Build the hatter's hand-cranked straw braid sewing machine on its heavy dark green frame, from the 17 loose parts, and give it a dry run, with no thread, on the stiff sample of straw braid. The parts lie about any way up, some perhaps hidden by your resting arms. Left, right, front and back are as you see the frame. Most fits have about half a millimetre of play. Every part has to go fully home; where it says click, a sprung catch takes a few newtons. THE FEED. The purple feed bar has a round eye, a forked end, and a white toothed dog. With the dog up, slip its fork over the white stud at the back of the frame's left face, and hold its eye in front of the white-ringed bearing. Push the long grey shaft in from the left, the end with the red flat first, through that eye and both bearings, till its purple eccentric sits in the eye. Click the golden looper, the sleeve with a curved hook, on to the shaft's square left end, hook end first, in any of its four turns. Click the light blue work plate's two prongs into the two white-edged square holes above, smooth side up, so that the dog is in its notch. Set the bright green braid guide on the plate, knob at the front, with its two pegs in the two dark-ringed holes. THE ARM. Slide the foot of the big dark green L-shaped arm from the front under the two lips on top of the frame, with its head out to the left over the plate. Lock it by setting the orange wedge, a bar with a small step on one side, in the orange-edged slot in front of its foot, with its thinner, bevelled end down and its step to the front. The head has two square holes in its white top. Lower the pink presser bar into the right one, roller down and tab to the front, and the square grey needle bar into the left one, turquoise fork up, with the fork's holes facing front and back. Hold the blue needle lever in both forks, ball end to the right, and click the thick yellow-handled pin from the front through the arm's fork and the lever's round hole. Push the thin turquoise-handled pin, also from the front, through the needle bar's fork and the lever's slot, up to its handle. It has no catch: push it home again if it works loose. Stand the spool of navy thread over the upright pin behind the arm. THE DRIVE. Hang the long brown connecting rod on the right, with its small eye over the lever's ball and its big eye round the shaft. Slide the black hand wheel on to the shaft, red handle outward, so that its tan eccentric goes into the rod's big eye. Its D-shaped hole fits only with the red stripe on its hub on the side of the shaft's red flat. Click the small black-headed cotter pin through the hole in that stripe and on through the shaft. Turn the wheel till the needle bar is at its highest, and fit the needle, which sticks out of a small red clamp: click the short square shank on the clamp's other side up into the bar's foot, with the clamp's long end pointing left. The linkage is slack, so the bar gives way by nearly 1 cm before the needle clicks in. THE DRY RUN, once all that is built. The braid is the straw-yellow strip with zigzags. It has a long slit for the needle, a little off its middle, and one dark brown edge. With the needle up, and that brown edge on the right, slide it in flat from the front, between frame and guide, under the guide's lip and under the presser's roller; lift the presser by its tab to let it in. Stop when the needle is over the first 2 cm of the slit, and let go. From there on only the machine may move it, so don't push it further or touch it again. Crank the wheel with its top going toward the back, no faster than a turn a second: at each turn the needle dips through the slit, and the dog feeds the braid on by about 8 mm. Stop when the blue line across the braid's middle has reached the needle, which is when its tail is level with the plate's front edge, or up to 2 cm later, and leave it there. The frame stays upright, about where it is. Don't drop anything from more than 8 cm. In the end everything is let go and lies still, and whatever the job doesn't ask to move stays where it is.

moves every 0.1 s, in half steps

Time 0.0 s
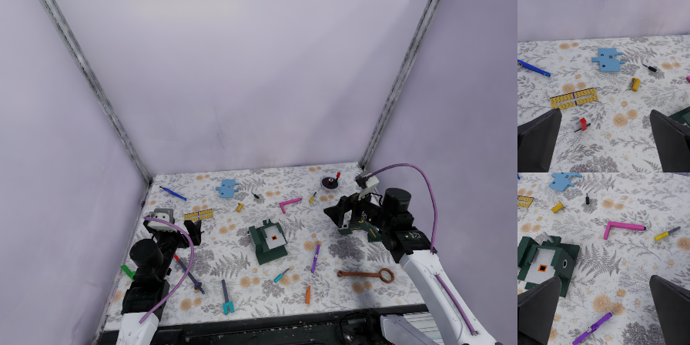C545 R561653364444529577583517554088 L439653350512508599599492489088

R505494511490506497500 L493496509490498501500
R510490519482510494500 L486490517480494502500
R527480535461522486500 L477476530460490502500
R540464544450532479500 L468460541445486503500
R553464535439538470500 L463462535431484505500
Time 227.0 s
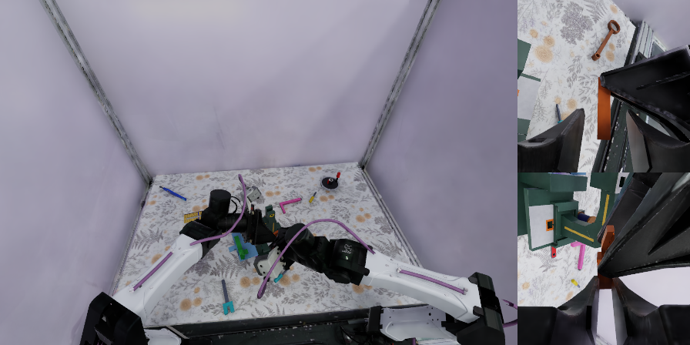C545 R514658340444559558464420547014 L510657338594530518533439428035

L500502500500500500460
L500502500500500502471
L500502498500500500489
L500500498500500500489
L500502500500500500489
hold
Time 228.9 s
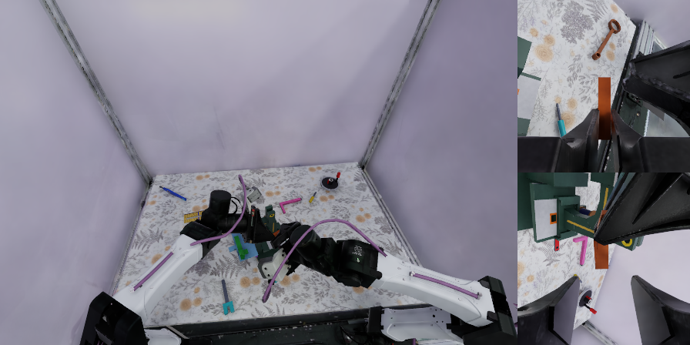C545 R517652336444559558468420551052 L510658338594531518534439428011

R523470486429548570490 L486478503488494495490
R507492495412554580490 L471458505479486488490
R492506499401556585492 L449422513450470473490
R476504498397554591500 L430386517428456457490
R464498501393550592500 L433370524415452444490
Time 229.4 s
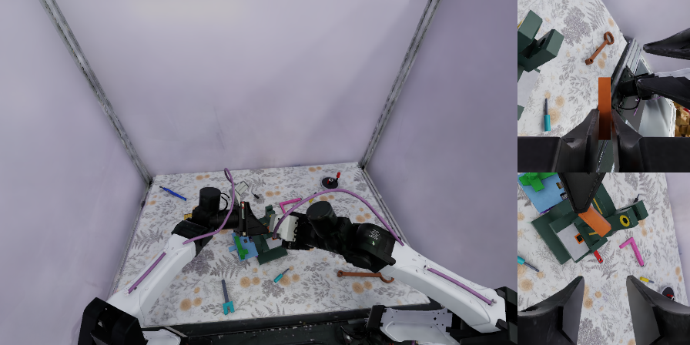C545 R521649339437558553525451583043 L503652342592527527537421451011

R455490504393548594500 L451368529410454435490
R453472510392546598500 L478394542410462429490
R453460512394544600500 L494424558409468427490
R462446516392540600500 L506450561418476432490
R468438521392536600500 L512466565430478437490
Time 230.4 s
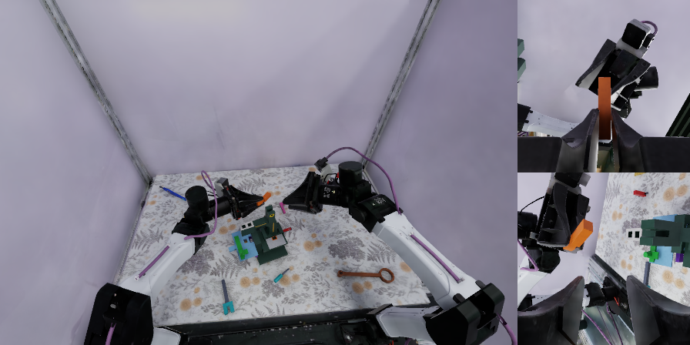C545 R520637355414531540541590517043 L501636357590501543490403524011

R504466526392502576500 L500488504501496494490
R468480517424494557500 L498494502
R443492513450490537500 L498494502
R437498504476490522500 L500496502
R444500499489490513500
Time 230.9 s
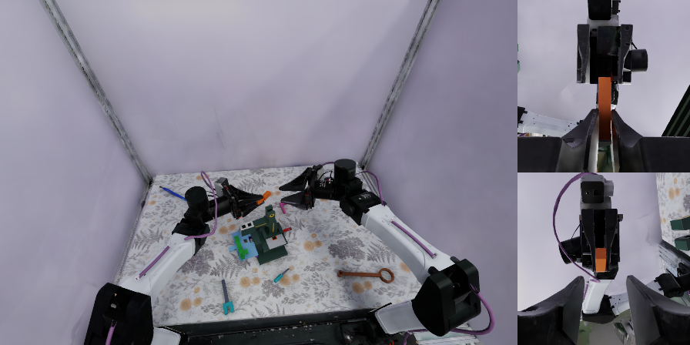C545 R514636361407522531515596477043 L501635357589500545487404524011

R466494497499494508500
R484490498503498506500
R494490499506498505500
R494492497506498505500
R494494495506498503500
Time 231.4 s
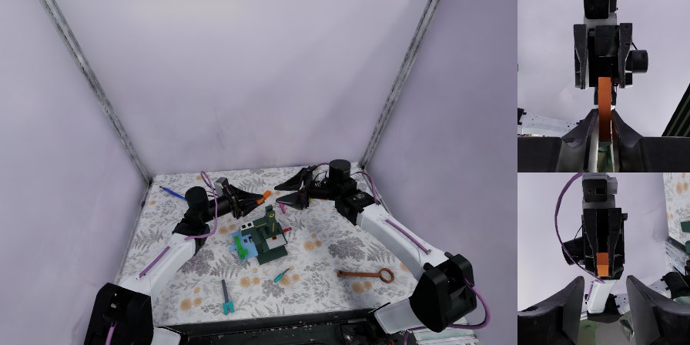C545 R512635361407519530512596476043 L501635358589499545487404524011

R494496495
R497500494
R499502494
R500504496
R500506496
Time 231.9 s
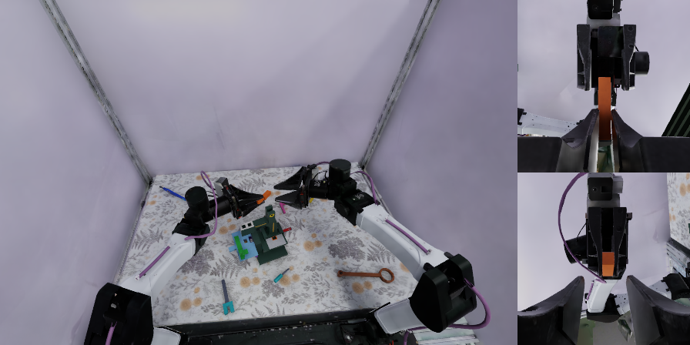C545 R511634361406518530511597478043 L501635358589499545487404524011

R500506496
R500508496
R500506496
R500504496
hold
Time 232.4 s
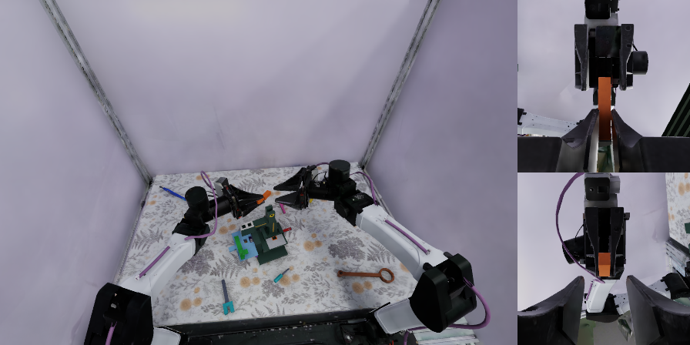C545 R511635361406518530512597478043 L501635358589499545487404524011

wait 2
R490500501500502500500
R482502504498504500500
R479502506
R481502512
R482502518498506502500
R482504522498506502500
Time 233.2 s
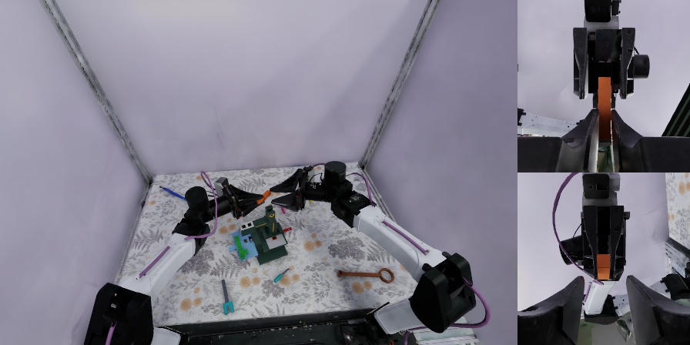C545 R508635360406519530512597478043 L501635358589499545487404524011

R478504522
R484504521
R484500521
R484496521
R486494521
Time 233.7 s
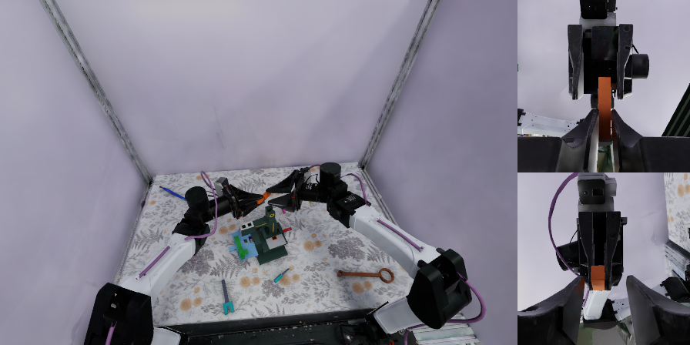C545 R505637361407519530513597477043 L501635358589499545487404524011

R490492519
R494488518
R496484516
R496484516
R496484516
R497484514
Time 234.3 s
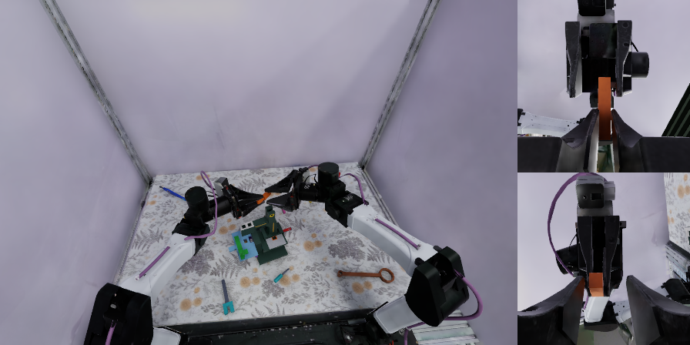C545 R504637362407519531512596476043 L501635357589499545487404523011

R497488512
R499492506
R500498502
hold
hold
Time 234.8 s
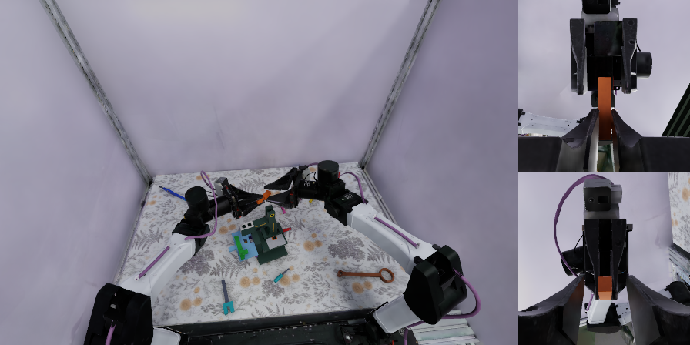C545 R504636363407518531511597477043 L501635357589499545487404523011

R500502500500500500460
R500502500500500500460
R500502500500500500471
R500500500500500500490
R500500500500500500489
R500502500500500500489
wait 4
L500502500500500500540
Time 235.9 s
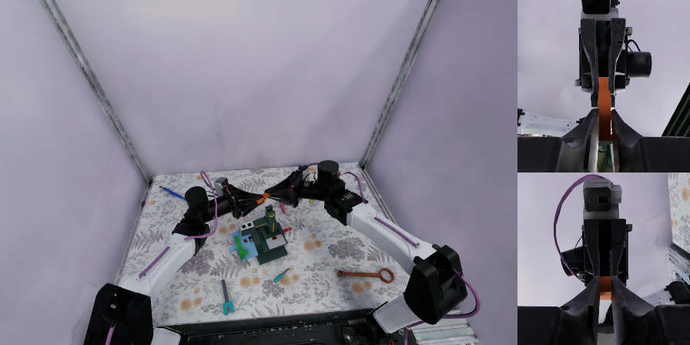C545 R504636363407518531511597477012 L501635357589499545487404523013

L500502500500500500540
L500502500500500500535
hold
R500504498 L488502497
R500504498 L477502492
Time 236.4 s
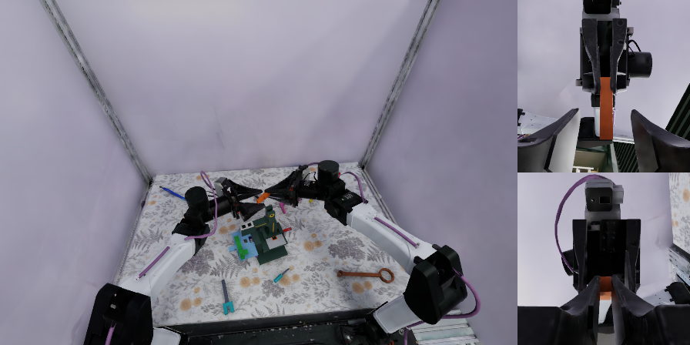C545 R504635363407518532511597478012 L501635357589499545487404524050

R502504500 L456502482
R500504498 L438500472
R502504500 L427522463526502519500
L428546453553506535500
R500504500 L442574452581510554500
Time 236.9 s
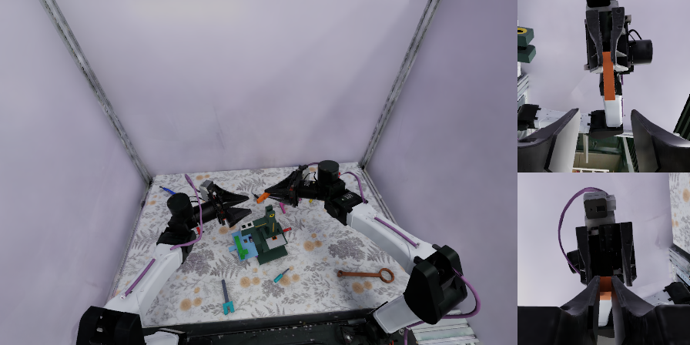C545 R504635363407518532511597478012 L489637352588500547494401511050

L454594457598514564500
R500504498 L465600467610518571500
L466602473618518571500
R489498491515502495490 L468596481622520570500
R475492484529504493490 L465592485626522568500
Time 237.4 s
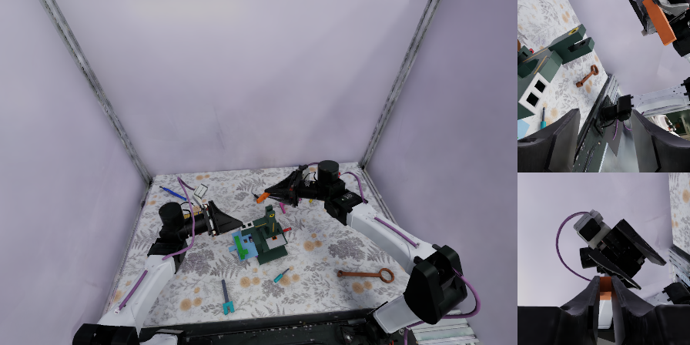C545 R503636363407518532511597479012 L483652345590508542530418451050

R453480465564512486490 L467582491624524566500
R435466448594518481490 L466576495624524564500
R439458440617530471490 L472562497609524555500
R455444443632542466490 L476552498596522547500
R489464465629554452490 L482538500573518535500
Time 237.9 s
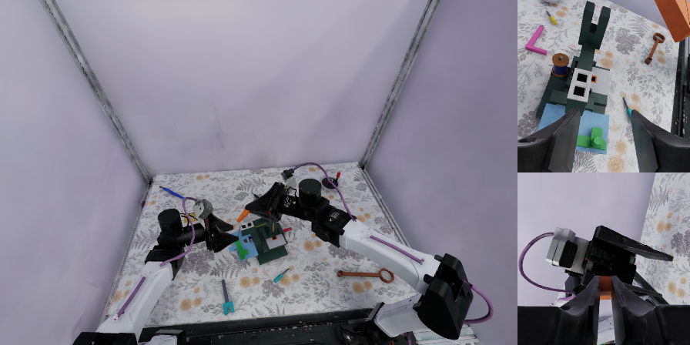C545 R489637349412514545528593525012 L479663344592513538540478411050

R517492486620566439490 L484530498556514527500
R558540507602572417490 L488520499535510517500
R588576520588578402490 L492514497519508510500
R619604533570572394490 L494512497508506505500
R641620538555568391490 L494512495
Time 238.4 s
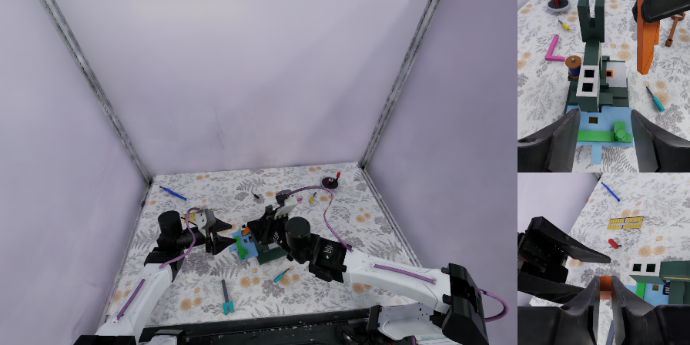C545 R494650344438518576574544550012 L477665345592514537537500407050

R636630551537556403490 L494510495
R621630558528546418490 L496510496
R589614559519530444490 L496510496
R557600558514520463490 L500508498
R531564551512512483490 L500508498
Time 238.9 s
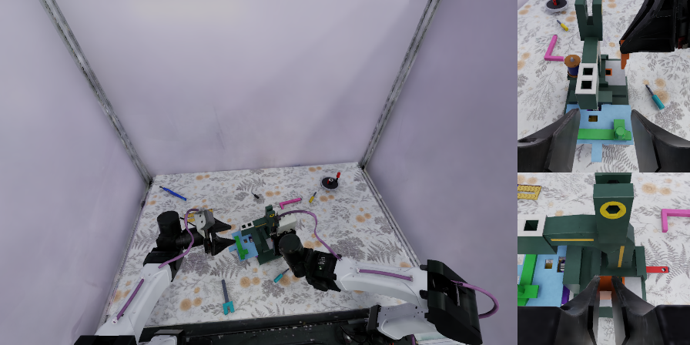C545 R511676352465531588593501537012 L477665344592514536536501407050

R514530540510508497490 L500508500
R504498524512504503490 L500506502
R500484516510504505490 L500506502
R503486512508502503490
R505492511506504501490
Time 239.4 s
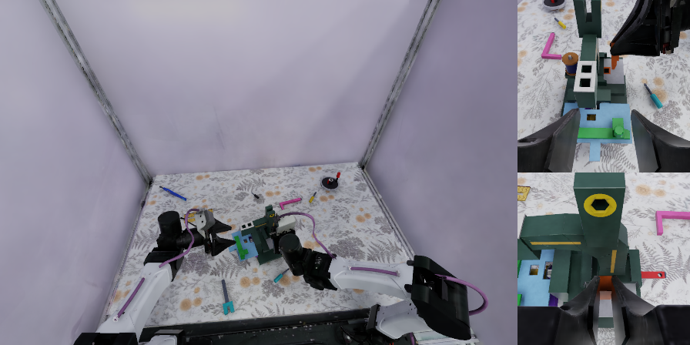C545 R511679355466528590593500536012 L477666344593514535535499406050

R507494509
R507496509
R509498507
R507500507
R506502505
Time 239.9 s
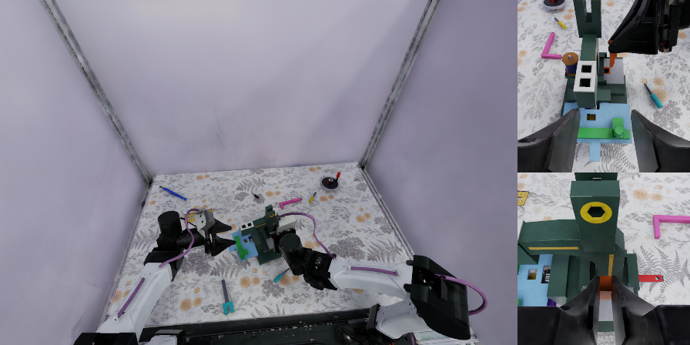C545 R511678356467526591594499535012 L477666344593514535535499406050

hold
hold
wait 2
R498502500502498496490
R496504500505498492490
R492508501507498485490
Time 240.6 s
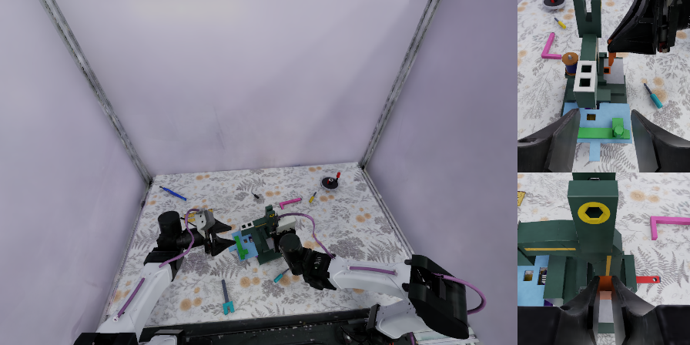C545 R512678356468526591594496534012 L477666344593514535535499406050

R490512501510500479490
R488512501512500477490
R486506501512500477490
R484500498511498487490
R486498497509498495490
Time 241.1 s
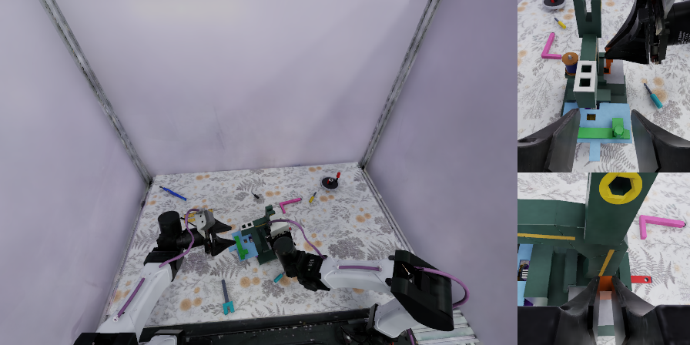C545 R512683358473526593593481532012 L477666344593514535535499406050

R488494497506498501490
R488494495
R491498493
R491500491
R491500491
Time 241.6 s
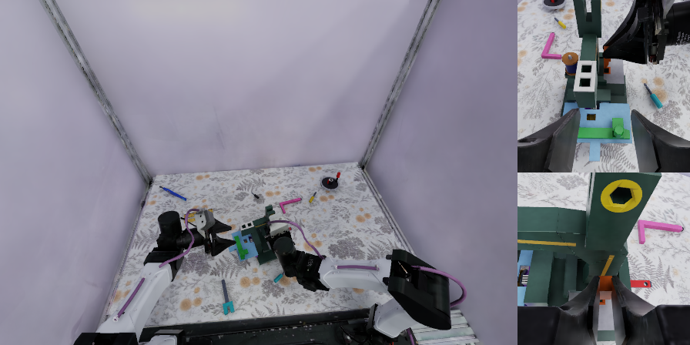C545 R512682358473524593593481531012 L477666344593514535535499406050

R491500491
R491500491
R491502491
R494500495
hold
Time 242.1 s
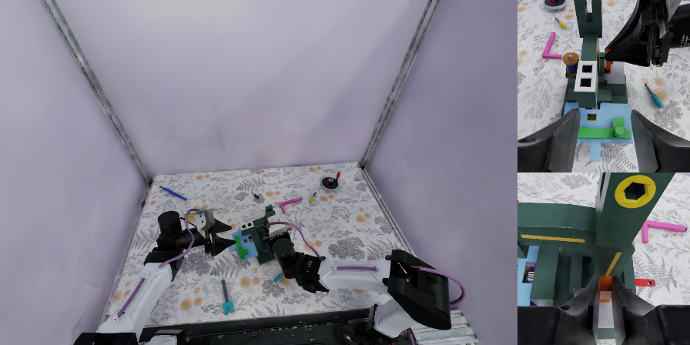C545 R510683357472524593593481533012 L477666344592514535536500407050

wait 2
R500504500
R498506500
R498510500
R498512498502500498490
R496510498
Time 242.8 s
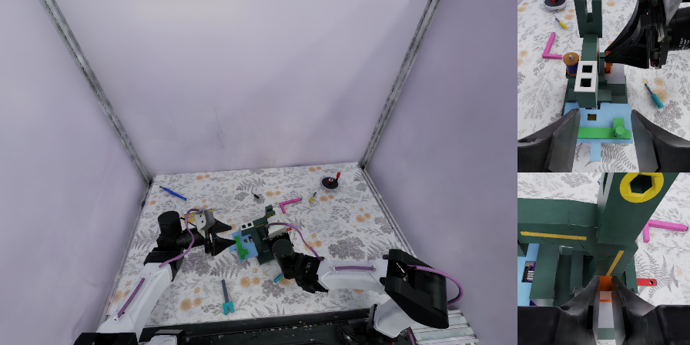C545 R510684357472523593592481533012 L477666344592514535536500407050

R494506495
R492504497
R492504497
R498500500497502508490
R502498502497502514490
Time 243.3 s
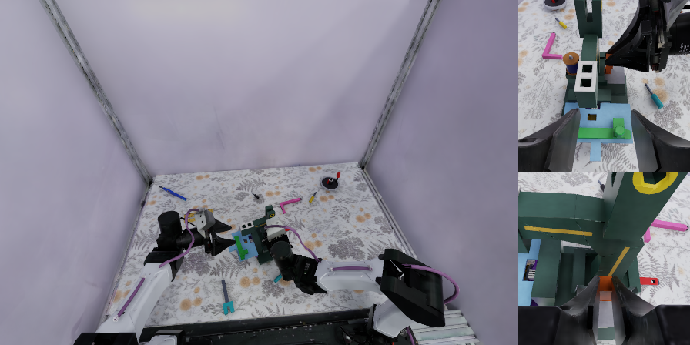C545 R510685357473523593593480532012 L477666344592514535536500407050

R504498504494500520490
R506500505492500523490
R504500502490498525490
R504502502490496525490
R504502502490496523490
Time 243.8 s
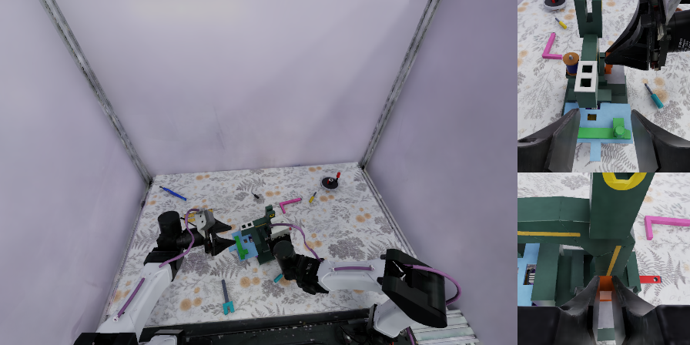C545 R511685357472522594595488531012 L477666344592514535536500407050

R504502502490494521490
R504506502490494519490
R504508502492494517490
R502506502493494513490
R500500500495494510490
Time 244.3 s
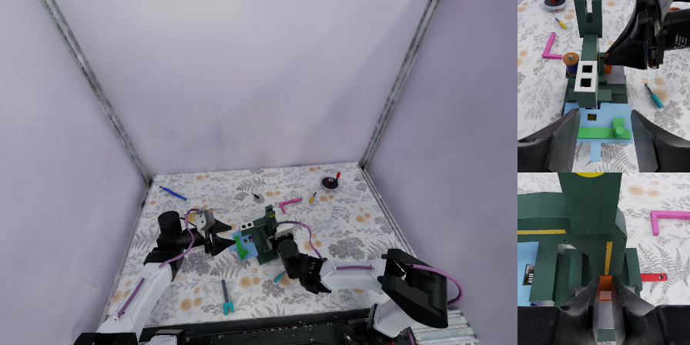C545 R512687358470523593595496532012 L477666344592514535536500407050

R500498500495496508490
R500496500497496506490
R500496500497496506490
R500496500497496506490
R500494500497496506490
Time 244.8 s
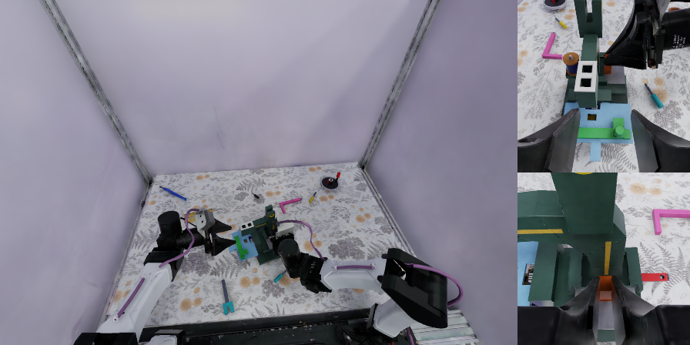C545 R512687358469524592595498533012 L477666344592514535536500407050

R500492498
R498492498
R498494498
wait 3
R500504500
R500510498498500498490
R502516498496500496490
R504522498497500494490
R504526498495498493490
R504528496495498493490
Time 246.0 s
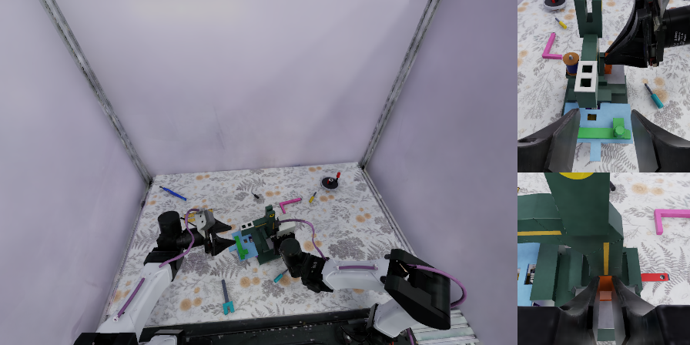C545 R512687358468524592594500534012 L477666344592514535536500407050

R504532498495498491490
R506536499495498491490
R508542497493498489490
R509546495493498487490
R511550493491500485490
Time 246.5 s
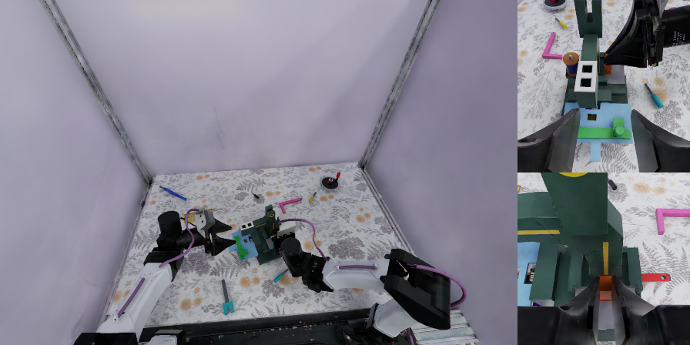C545 R512687358467524591594500534012 L477666344592514535536500407050

R513556493492500483490
R513556493492500483490
R515562491490500481490
R517566490488500479490
R517568490488500479490
R519574490488500477490
R521578488486500475490
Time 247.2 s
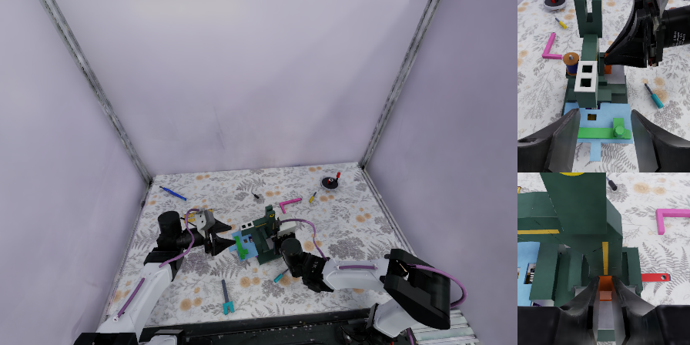C545 R512687358467524591594500534012 L477666344592514535536500407050

R521578488486500475490
R523582486485500472490
R526584484485500470490
R526584484485498470490
R530588483485498468490
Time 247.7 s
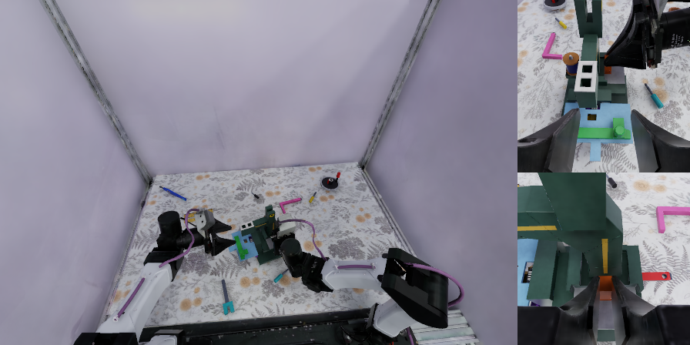C545 R512688358467524591594500534012 L477666344592514535536500407050

R532592481483498468490
R530592481483500468490
R534596479481500464490
R536602477482500462490
R536600477482500462490
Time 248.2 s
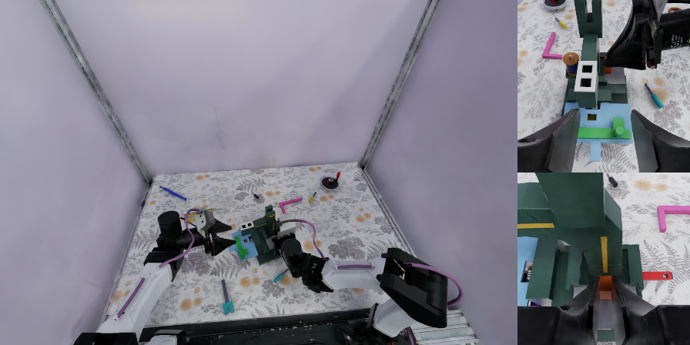C545 R512689358466524591594501535012 L477666344592514535536500407050

R538604478480500460490
R542608476478500458490
R544608476480500458490
R545610474478500458490
R547614472478500456490
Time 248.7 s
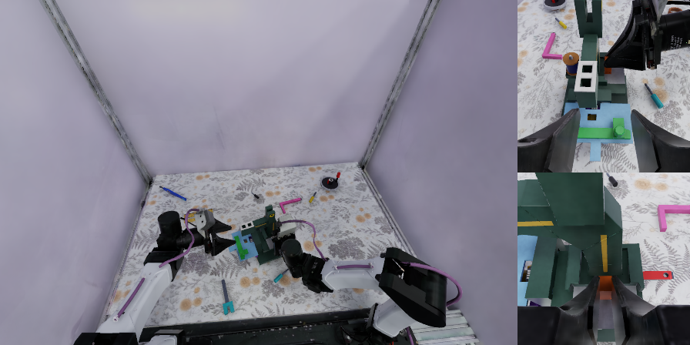C545 R512689358466524591594501535012 L477666344592514535536500407050

R500500500500500500490
hold
R502504498
R502506498
R504510498
R506512501
R506518499497500494490
R508522497497500492490
R508522497497502492490
R513528495495502489490
R515534495495502487490
R515536493493502487490
R517542494493502485490
R519548492492502483490
R521550490492502483490
R523556490490502481490
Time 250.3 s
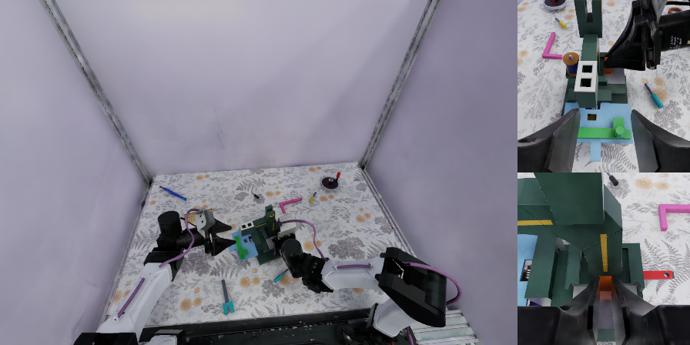C545 R512690358466524591594502535012 L477666344592514535536500407050

R525562488488502479490
R525564486488502477490
R527570487486500475490
R530576485487502473490
R532578483485502470490
R534584483485500468490
R536590481483500466490
